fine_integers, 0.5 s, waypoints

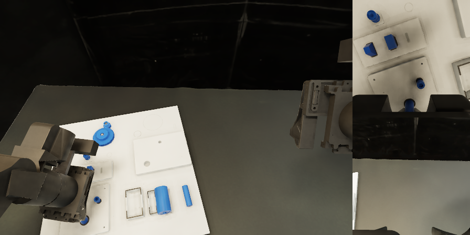R 336 -250 218, 73 -1 -68, -1 -100 0, 73. L 220 218 49, 19 -2 -98, -11 -99 0, 13. Camera 131 -18 539, 59 5 -80, 3 -100 -3
33560,-24976,21756,28729,-144,12537,7314,21994,21787,4869,31097,-1722,2976,1348

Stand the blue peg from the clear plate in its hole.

33556,-24952,21735,28754,-138,12517,7314,22153,21792,4647,31069,-1751,3157,0
